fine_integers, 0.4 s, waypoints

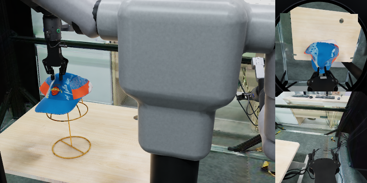R 575 -215 180, 81 12 -57, 15 -99 0, 70. L 252 488 328, -7 -1 -100, 10 -100 1, 22. Camera -709 -101 781, 87 25 -43, 28 -96 0
57528,-21499,17958,-27174,-1996,-14128,7040,25183,48850,32777,31263,1507,-1068,2227

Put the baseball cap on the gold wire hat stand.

57528,-21500,17959,-27174,-1996,-14128,7040,25231,48522,30662,31228,1523,-1137,1214
